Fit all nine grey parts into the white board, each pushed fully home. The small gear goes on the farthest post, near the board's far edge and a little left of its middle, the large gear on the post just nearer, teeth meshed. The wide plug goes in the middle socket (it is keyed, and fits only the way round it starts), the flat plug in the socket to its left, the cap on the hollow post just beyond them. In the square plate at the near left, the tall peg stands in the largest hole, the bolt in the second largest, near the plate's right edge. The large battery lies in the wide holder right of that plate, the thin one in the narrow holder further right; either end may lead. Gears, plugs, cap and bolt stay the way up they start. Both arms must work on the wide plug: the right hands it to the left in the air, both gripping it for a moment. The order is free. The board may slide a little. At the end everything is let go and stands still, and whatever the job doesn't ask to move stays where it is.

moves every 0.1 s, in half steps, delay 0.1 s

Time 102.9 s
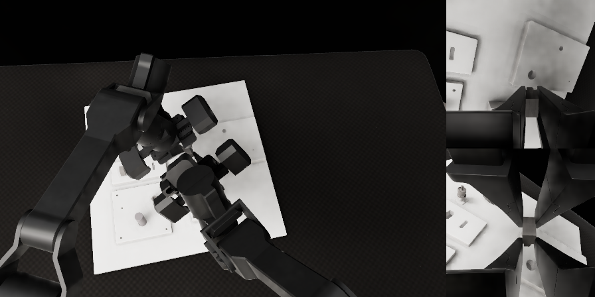C565 R485672325471547584577459549009 L482672329534592521581460543009

L500500500500500500492
L500502500500500500492
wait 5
R500502500500498500516
R500500500500500500516
R500500498500500500515
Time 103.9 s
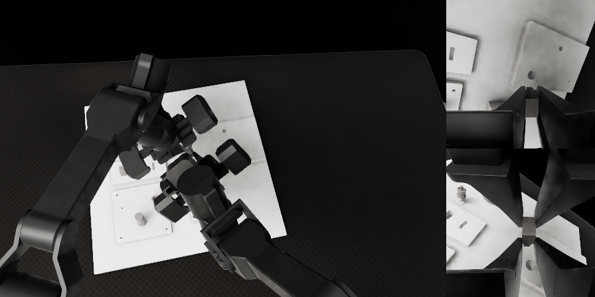C565 R485672326471546584577459549018 L482672329534592521581460543009

hold
R508490485
R511482467
R537478452488506503500
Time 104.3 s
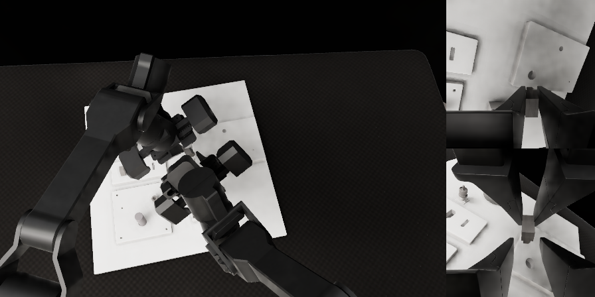C565 R486670323471546584577459549025 L482672329534592521581460543009

R562478448477512504500
R584488466465520504500 L486506501498504504492
R590498485459522504500 L470516499493510505492
R595504494455524503525 L444528498489520511492
